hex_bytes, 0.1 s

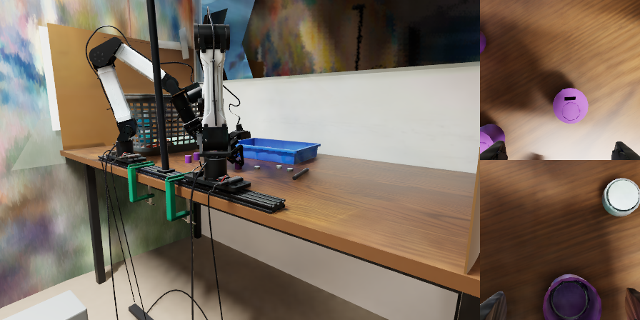R -13 213 1031, 49 83 27, 50 -1 -87, 60. L -162 147 1149, 43 89 11, 25 0 -97, 52. Camera 242, 0 20 98, 100 0 0

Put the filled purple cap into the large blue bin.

8008008008008008007E380080080080080080077B
